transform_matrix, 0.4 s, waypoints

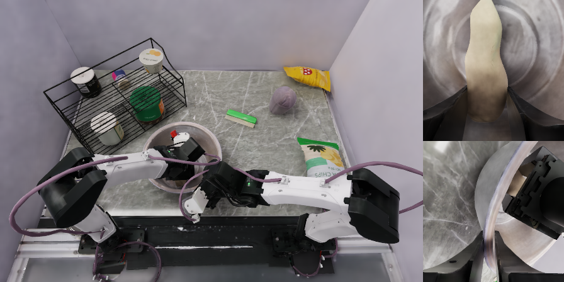R 168 12 101, 24 61 -76, 59 53 61, 15. L 229 96 35, 47 2 -88, 4 -100 0, 46. Camera -123 8 861, 51 -2 -86, -1 -100 2
right matrix: -0.774 0.588 0.235 0.168 0.590 0.533 0.607 0.012 0.231 0.608 -0.759 0.101; gripper: 0.015
left matrix: 0.879 0.042 0.474 0.229 0.037 -0.999 0.020 0.096 0.475 0.000 -0.880 0.035; gripper: 0.046

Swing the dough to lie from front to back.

right matrix: -0.774 0.588 0.235 0.169 0.590 0.533 0.607 0.012 0.232 0.609 -0.759 0.101; gripper: 0.007
left matrix: 0.871 0.051 0.488 0.231 0.041 -0.999 0.032 0.097 0.489 -0.008 -0.872 0.025; gripper: 0.059
